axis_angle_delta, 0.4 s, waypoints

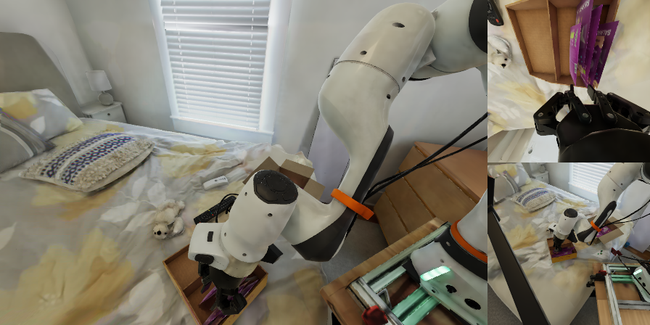R 204 600 129, 6 34 -94, -94 -31 -17, 39. Camera 26 615 624, 74 -36 -56, -42 -91 4

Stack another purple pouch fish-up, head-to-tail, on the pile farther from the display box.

position: 0.4 1.4 -0.5; rotation: 0.57 0.07 0.82 0.9; gripper: 4.0
